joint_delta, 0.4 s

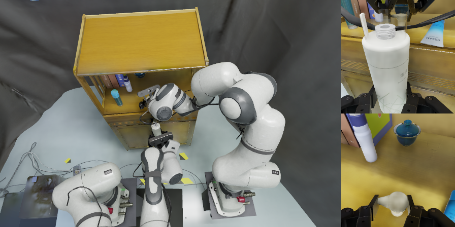R joints -11 23 48 -129 -120 155 119, 495 86 48, 67 26 -70, 36 -93 0, 50. L joints 21 -70 -120 -161 -17 168 -102, 314 47 -20, 87 23 -44, 26 -97 0, 47. Camera -138 -15 1081, 46 -2 -89, -8 -100 -2

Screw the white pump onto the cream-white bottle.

R504483504489517493490460 L500500500500500500500460
